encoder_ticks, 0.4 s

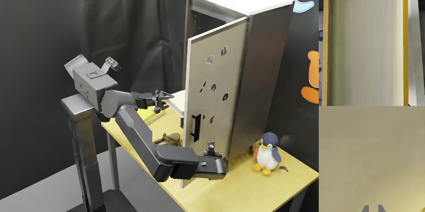R joints 29 80 -10 -73 -24 67 -53, 292 -474 361, 49 85 -20, 86 -50 0, 7. L joints 21 -5 -51 120 -67 -37 -30, 388 -99 415, 84 -54 0, 1 1 -100, 44. Camera -552 -1254 1394, 49 66 -56, 80 -59 0
2375,2957,1935,1217,1773,2812,1448,7,2281,1993,1469,3415,1287,1623,1704,44

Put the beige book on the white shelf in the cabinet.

2375,2957,1935,1217,1773,2812,1448,6,2326,2067,1455,3271,1265,1683,1667,0
